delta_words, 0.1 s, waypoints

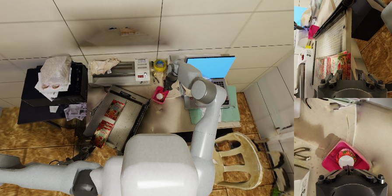R 137 1125 547, -20 98 -5, 29 1 -96, 0. L -362 1183 146, 56 53 64, -20 84 -51, 33. Camera 1234, 1 92 40, 100 -1 0

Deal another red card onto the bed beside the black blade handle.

R right 0 tipaway 0 L right 6 down 3 away 8 tipaway 0 close 33
